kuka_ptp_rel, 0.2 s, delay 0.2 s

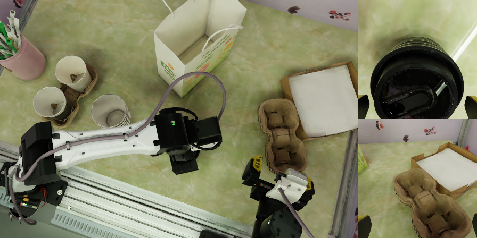R joints -4 19 21 -23 0 0, 240 -320 185, 93 -6 -35, -7 -100 0, 92. L joints -60 126 109 -67 -1 0, 230 -85 74, 6 -9 -99, -86 -50 -1, 89. Camera 116 -116 888, 22 8 -97, 31 -95 -1

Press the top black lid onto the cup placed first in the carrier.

R: GRIP(93.0)
L: PTP_REL {A1 0.00, A2 0.02, A3 -0.15, A4 0.12, A5 0.00, A6 0.02}
L: GRIP(88.1)
